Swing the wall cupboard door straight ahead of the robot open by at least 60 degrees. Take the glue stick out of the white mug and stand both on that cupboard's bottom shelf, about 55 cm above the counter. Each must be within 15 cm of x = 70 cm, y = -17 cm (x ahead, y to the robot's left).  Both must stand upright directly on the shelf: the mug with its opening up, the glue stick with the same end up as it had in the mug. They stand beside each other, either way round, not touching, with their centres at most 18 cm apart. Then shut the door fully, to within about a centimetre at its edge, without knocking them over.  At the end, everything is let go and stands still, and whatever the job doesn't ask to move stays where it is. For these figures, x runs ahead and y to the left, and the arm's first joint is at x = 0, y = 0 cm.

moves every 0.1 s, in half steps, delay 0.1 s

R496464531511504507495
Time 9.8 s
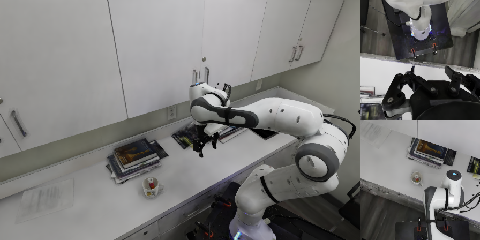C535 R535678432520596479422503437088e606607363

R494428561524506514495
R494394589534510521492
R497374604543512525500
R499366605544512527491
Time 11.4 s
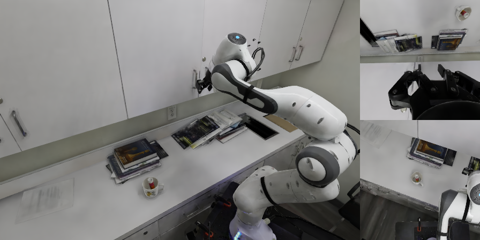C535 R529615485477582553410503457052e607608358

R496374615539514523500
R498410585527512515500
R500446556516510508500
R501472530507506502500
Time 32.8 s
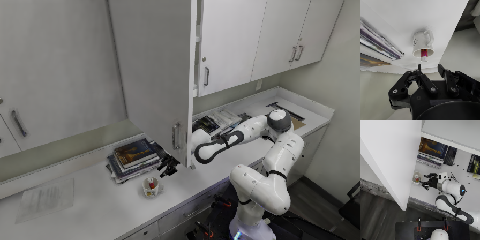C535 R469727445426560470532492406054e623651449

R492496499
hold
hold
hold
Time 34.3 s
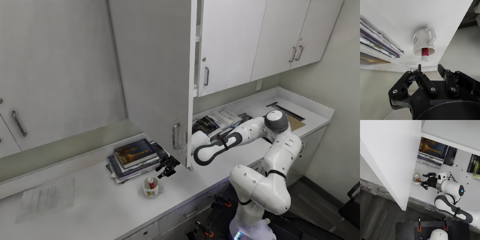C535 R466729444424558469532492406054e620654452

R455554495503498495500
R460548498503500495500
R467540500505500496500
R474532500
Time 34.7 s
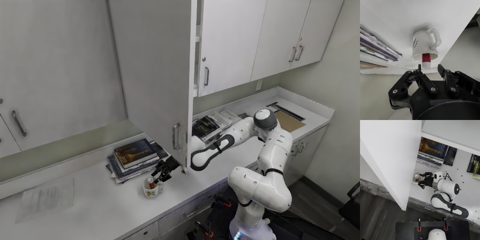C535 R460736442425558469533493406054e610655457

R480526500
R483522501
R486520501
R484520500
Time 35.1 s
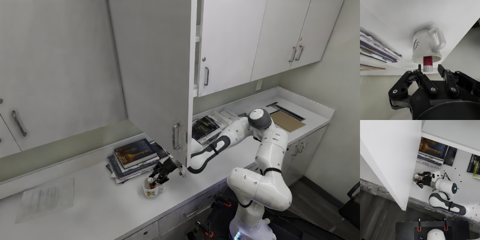C535 R457739441425558469534493406054e605655459

R484518500
R484518500
R488514501
R492510503
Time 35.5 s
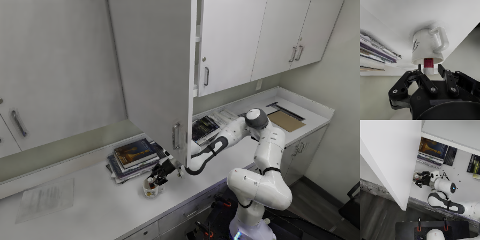C535 R455741441425558469534494406054e602655460

R497508505
R499506506
R500506503499504496460
R498504501499502496460
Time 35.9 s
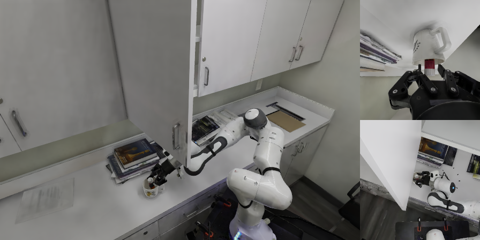C535 R454742441425559469534494406052e600655460

R500502500500502497460
R500500500500500497460
R500500500500500500469
R500500500500500500470
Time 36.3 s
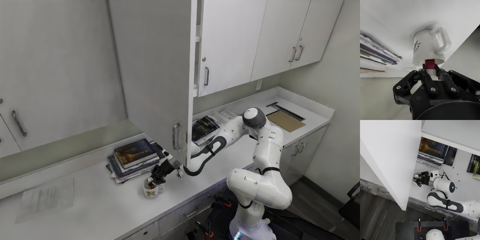C535 R454742441426560470533493406030e599653460

R500500500498500501470
R500500500498500501470
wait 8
R500454500501502507490
R498406501501504512490
R497362500502506516490
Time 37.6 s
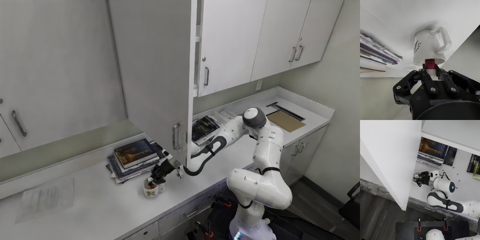C535 R454742441426560470532494406030e599653460

R502338493504506518490
R515338496504508515490
R524348499503512510490
R545364515502522503490
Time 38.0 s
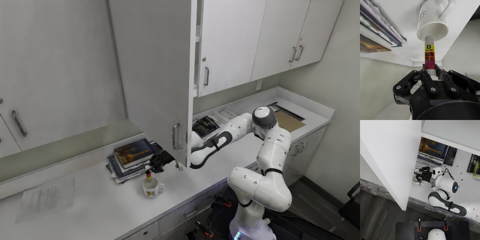C535 R452716445417550475528499404030e608649455

R559380530502530499490
R572392543502536493490
R575402550503542490490
R576408552501544489490
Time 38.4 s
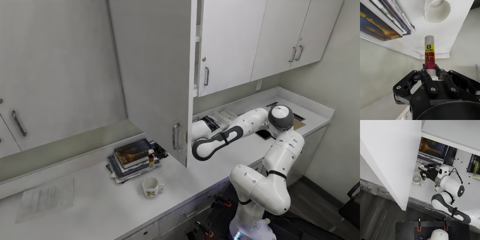C535 R458693453412545488513500401029e620640444

R572414550500546487490
R565414548499546488490
R560414544499544488490
R550410537497542487490
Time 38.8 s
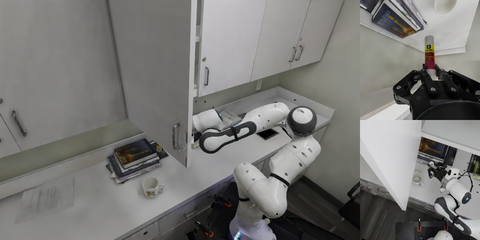C535 R469673464411545509490501400029e629628424

R544408534496542488490
R533402530495540487490
R526396530495538487490
R517390525493536488490
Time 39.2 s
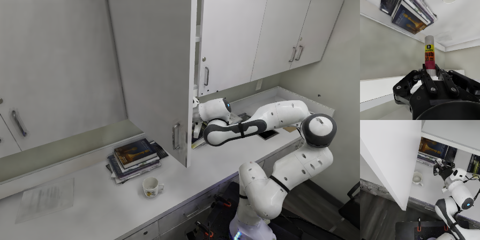C535 R477653470415545527470501405029e631620405

R509386521494534489490
R504384518494532489490
R500384516494532489490
R497384515493532491490
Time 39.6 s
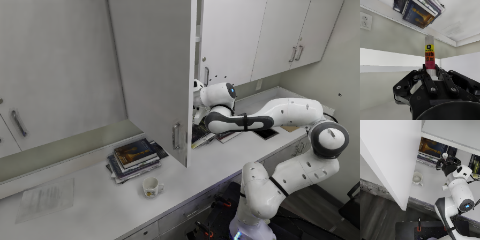C535 R481631474421545541454501411029e630616392

R494382515493532491490
R488386520493532491490
R480390523493532491490
R466404532493530491490
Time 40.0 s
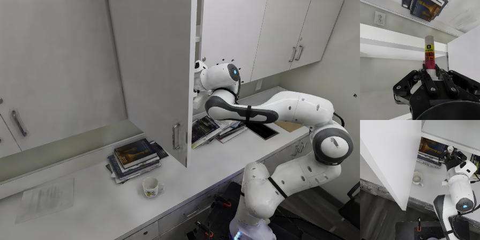C535 R485608476428545553441500419030e626613384

R454416539493530491490
R452458533493520491490e404450491
R453492521493512491490
R459520512490506490490
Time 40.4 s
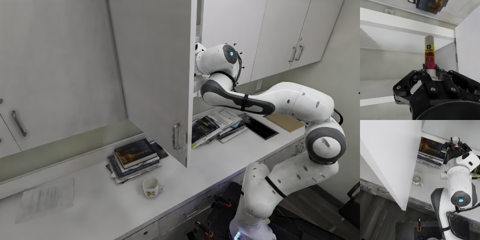C535 R484592480435545562431500428030e618609382

R465532504490504490490
R470532498491502492490
R472532494491500492490
R475526494493500495490
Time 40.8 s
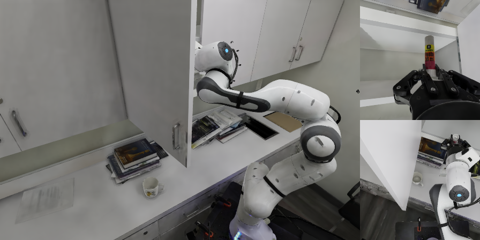C535 R482592482437547562430500429030e615607381

R483518498
R493508501
hold
R504498499
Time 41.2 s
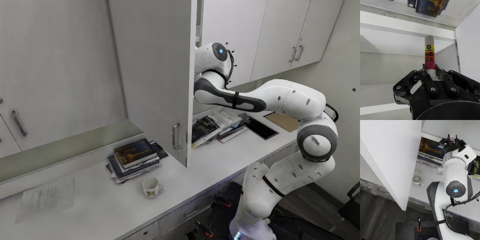C535 R479596481438550561430500429030e612605381

R504498499
R503498498
R503500498
R503500498
R503500498
R503500498
R503502498
R502502496
R502504496
R500504497
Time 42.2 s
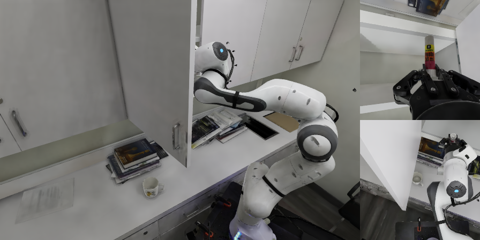C535 R479595482438550561429500429030e611605381

R500504497
R500504497
R480508520500502497490
R461512541500504497490
R447514559
R431512577501508502490
R419504589502508503490
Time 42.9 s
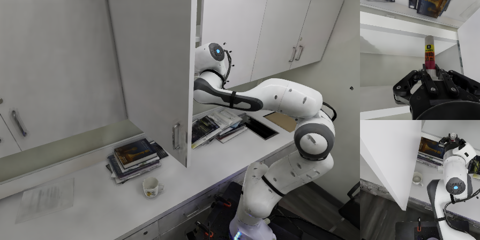C535 R477598485440552561428500430030e608604383

R415498587504508505490
R412496589504508505490
R412494589504510505490
R417492585504510505490
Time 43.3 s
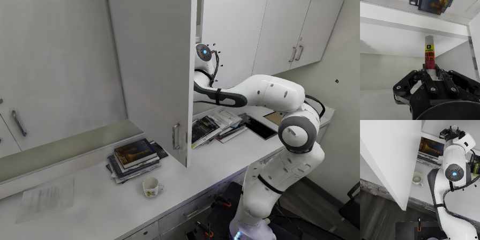C535 R469601495443552563426501432030e598601387

R432488566504506505490
R442496556504506505490
R451500548504504505490
R455504543504504505490
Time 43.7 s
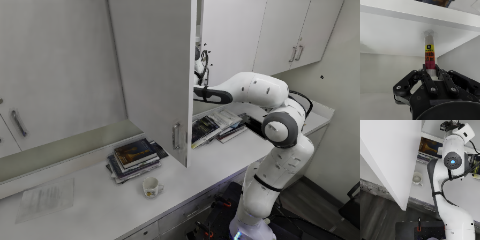C535 R461603503445553565424501435030e587600391

R460504539505504506490
R465500533505502506490
R470500526505502506490
R476502521502502506490
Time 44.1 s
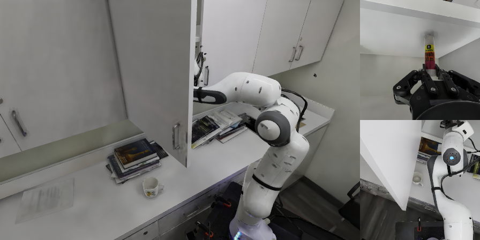C535 R458606506446552566423501436030e583600393

R479504519502502506490
R481506518504500505490
R481508518504500505490
R482508516504500505490
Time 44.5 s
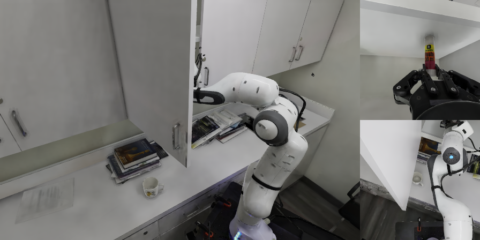C535 R457607507446552566423501436030e582600394

R483508514
R484508512
R486508511
R486508511
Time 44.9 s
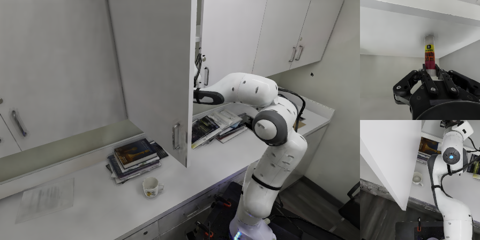C535 R457607508446552566423501436029e582600394

R486508511
R487508510
R491508507
R495510504
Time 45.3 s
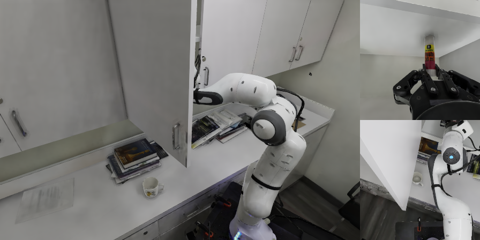C535 R456607509444550567423500436029e581600394

R497510502
R498508501
R498508501
R498508501
R498508501
R498508501
R498508501
R498508501
R498508501
R498508501
R498508501499502498522
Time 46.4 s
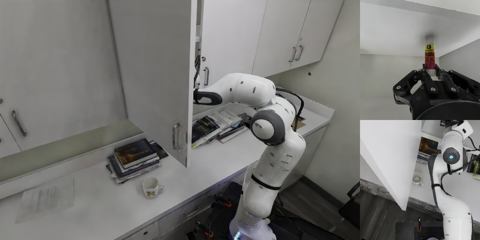C535 R455607509444549567423500436030e580600395

R500508500499502498522
R500508500499500498522
R503502500500500500514
R506486498501500502505
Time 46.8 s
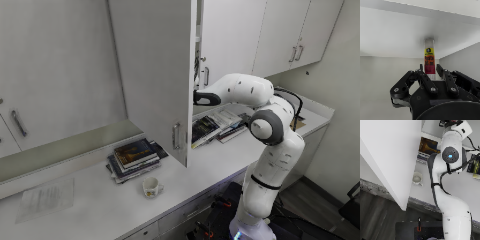C535 R454611510445551566423500436048e579600395

R509478495
R508478494
R506480495
R505488496
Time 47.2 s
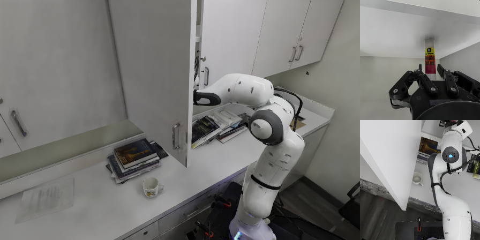C535 R455609510445551567423500436051e579600395

R502496496
hold
R498504497
R516504475
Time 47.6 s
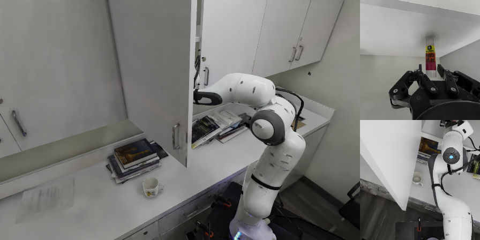C535 R456608509445550567423500436051e581600394

R536502452
R554502430
R553506438
R567508433
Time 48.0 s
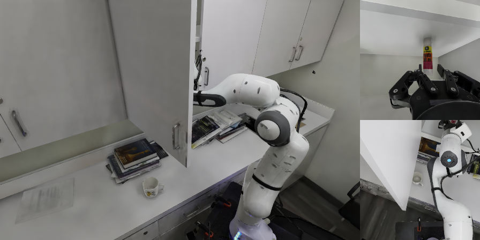C535 R458607504444549567423500436051e585600392

R573512430
R578514424
R563514438
R565522437498500497500
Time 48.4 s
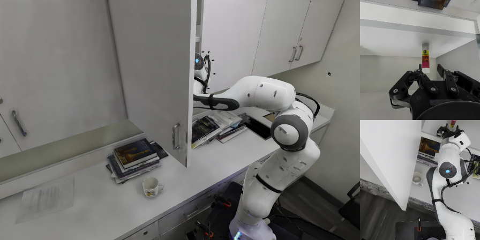C535 R465606495444549567423500436051e595600387

R567528433498498497500
R572536426498496497500
R560530443
R558548447498492497500
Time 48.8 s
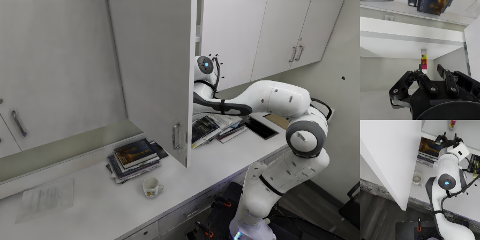C535 R472607486442549565425500434051e605603382

R553566451498488494500
R550582448498482494500
R541594455499474496500
R530598461500468497500
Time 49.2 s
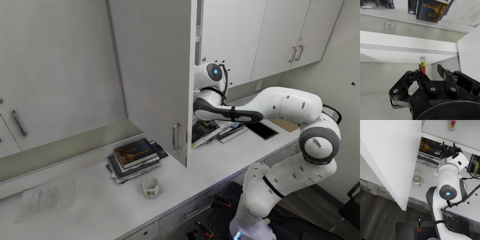C535 R479615480441551562428500431051e614607379

R521602466500464497500
R512576473499472498500
R507574474499472498500
R506574475500470500500
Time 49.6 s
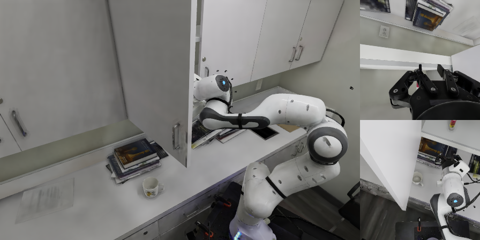C535 R482629477434553553437501422051e622611382

R507586477500466500500
R505566481498472501500
R504568479498472501500
R503570478500470503500e536530543
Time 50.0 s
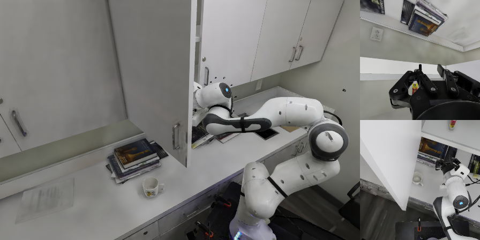C535 R483641475429555544447501415051e627614388

R501582476500468503500
R502562480500474503500
R498564478498474504500
R496566478498474504500
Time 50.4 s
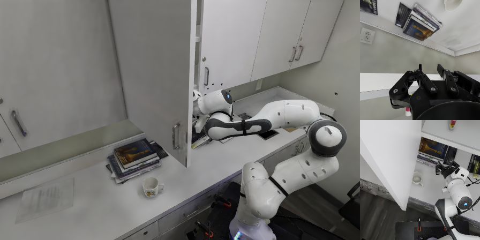C535 R483653473425556535458501409051e631617395

R494580479498470504500
R495560484498476504500
R492560483497476505500
R491562482497476505500
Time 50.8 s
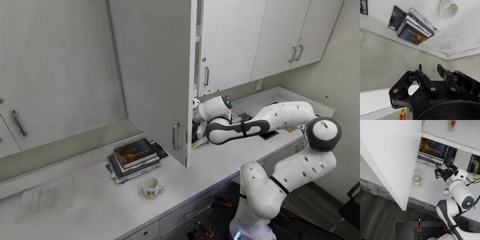C535 R482665470422557525469499405051e633621402

R488576481497474505500
R490556485498480507500
R486558485498478507500
R485560487498478507500
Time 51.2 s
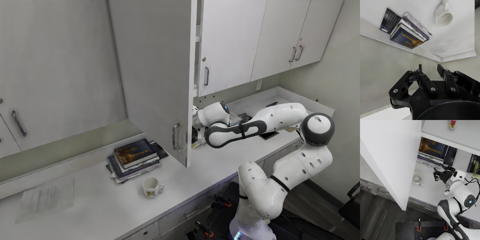C535 R481676468420558516478497402051e634624411

R482572486498476507500
R484552490499482508500
R481554489499482508500
R479560489499480508500
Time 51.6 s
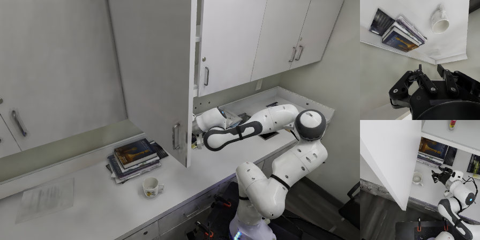C535 R479687465419559506488494401051e633629420

R476572489498478507500
R479552493499484508500
R476552496499484508500
R473556501499484508500
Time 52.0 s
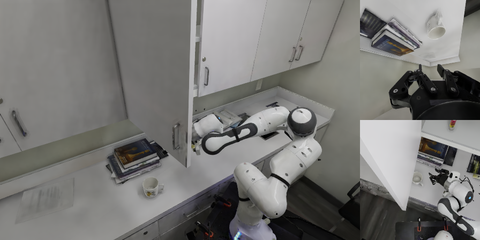C535 R476698461419558497497491400051e631633429

R470568503498482507500
R473548508499486508500
R471552508499484508494
R469558506497484510494
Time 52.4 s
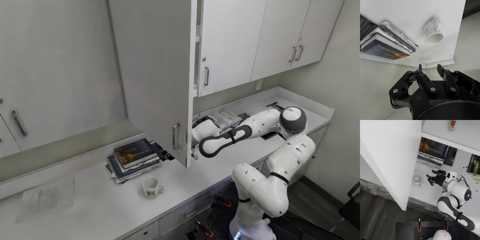C535 R473709459419558489505488401050e628639437

R469566506496482508500
R473554508498486507500
R475548507498486507500
R479542509498486507500e492568539
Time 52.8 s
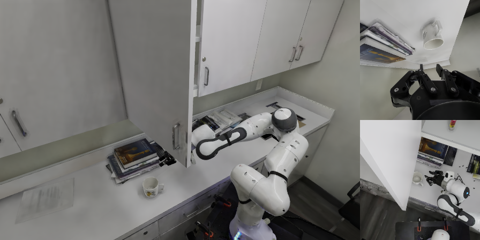C535 R470718457420556482513486402044e625646445

R481540512499488506500
R483534514499490506500
R485530514499492506500
R487524515501492504500
